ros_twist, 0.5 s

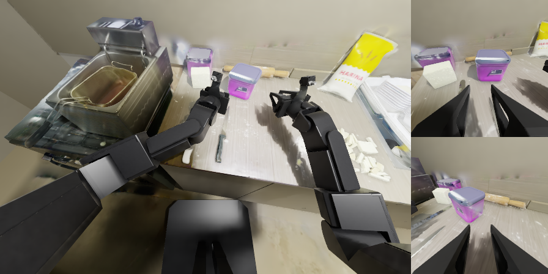R 607 -247 112, 94 28 -21, 29 -96 0, 38. L 624 -38 110, 88 -42 -21, -43 -90 0, 40. Base. Camera 218 25 461, 50 0 -87, 0 -100 0

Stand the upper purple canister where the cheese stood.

finished: true
